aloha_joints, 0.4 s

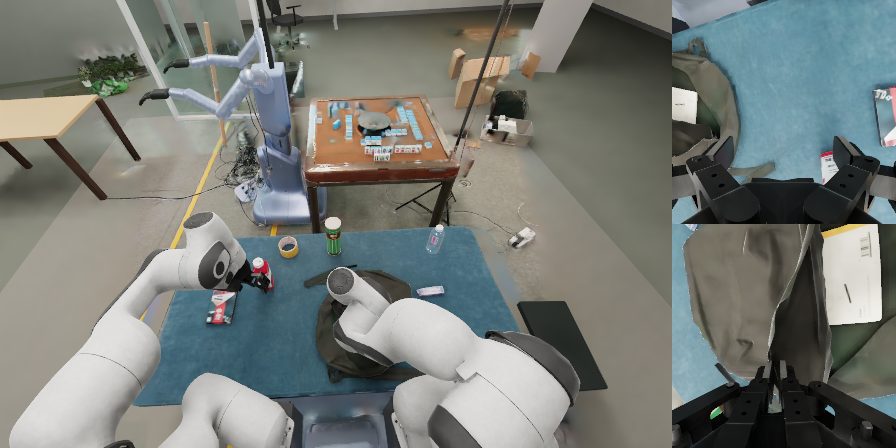R joints 9 -23 27 -164 -16 153 127, 348 -66 183, 31 -15 -94, -78 53 -34, 5. L joints -25 -43 28 -150 11 108 142, 330 259 321, -5 -14 -99, 25 96 -15, 85. Camera -107 -6 1134, 65 -1 -76, -5 -100 -3
[-0.437, -0.751, 0.481, -2.624, 0.186, 1.888, 2.472, 1.00, 0.152, -0.394, 0.471, -2.857, -0.279, 2.669, 2.215, 0.06]

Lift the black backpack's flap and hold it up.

[-0.437, -0.751, 0.481, -2.624, 0.186, 1.888, 2.472, 1.00, 0.205, -0.379, 0.410, -2.856, -0.335, 2.668, 2.256, 0.00]
